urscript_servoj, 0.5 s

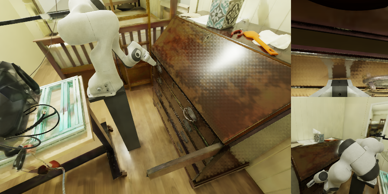R joints 100 78 -36 -126 41 193 92, 402 303 196, 68 -17 -71, -5 -98 19, 0. Camera 64 -644 772, 15 70 -70, 95 -30 -9
servoj([1.7481, 1.3562, -0.6219, -2.2030, 0.7107, 3.3695, 1.6075])
rq_move(255)

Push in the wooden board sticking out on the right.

servoj([1.7640, 1.3908, -0.6240, -2.1917, 0.7031, 3.3735, 1.6265])
